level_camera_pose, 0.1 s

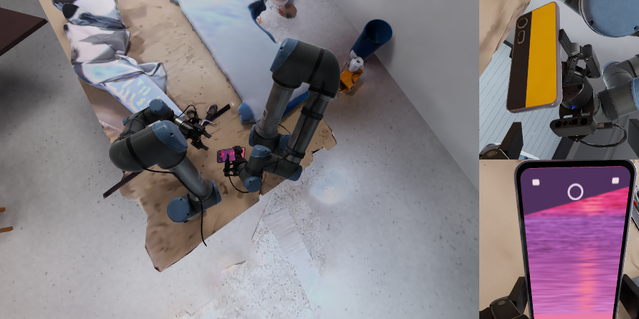R -30 1067 189, -30 77 56, 7 -57 82, 79. L -156 996 233, 84 -6 -54, 27 -82 51, 87. Camera 1163, 0 99 15, 100 0 0
R493767297470577556507443582079 L461749308584494446527418551087

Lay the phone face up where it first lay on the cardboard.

R495769296476584548505451587038 L461749308584494446527418551088
